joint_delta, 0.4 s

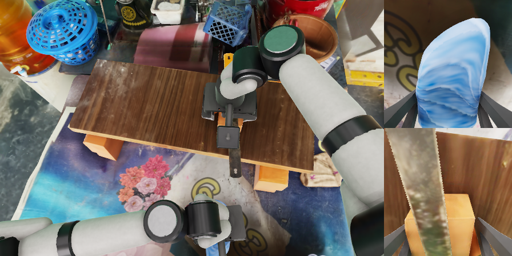R joints -51 21 -48 -68 -50 -63 -72, 487 -81 158, 0 0 -100, -6 100 0, 66. L joints -13 23 -68 -116 -74 -5 -96, 248 -85 61, -2 2 -100, -25 97 2, 61. Camera 211 -89 727, 38 14 -91, 16 -98 -8

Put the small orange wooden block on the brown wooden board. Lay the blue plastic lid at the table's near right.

R504499502501491500504520 L501269458730459636519460
